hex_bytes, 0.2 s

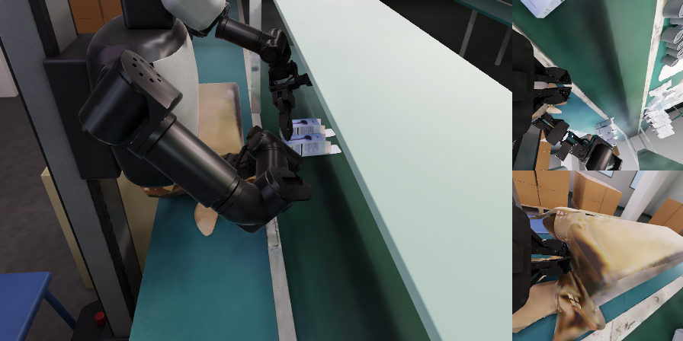R -138 748 997, -51 66 55, 77 64 -5, 2. L 105 669 1121, 6 62 -78, -44 -69 -58, 3. Camera 818, 0 58 81, 100 0 0

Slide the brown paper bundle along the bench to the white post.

80E7FB80B7F881A7FAF51800800800800800800F6B
